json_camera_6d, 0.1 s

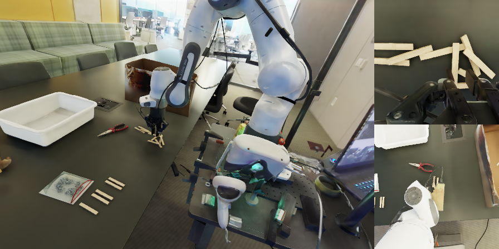R -169 46 968, -16 85 51, 88 35 -31, 22. Camera 599, 16 -85 -51
{"arm": {"position": [-0.169, 0.046, 0.968], "rotation": [0.445, -0.397, 0.803, 0.881, 0.353, -0.313], "gripper": 0.022}}

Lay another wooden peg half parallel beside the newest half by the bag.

{"arm": {"position": [-0.174, 0.060, 0.977], "rotation": [0.444, -0.396, 0.804, 0.881, 0.357, -0.311], "gripper": 0.021}}
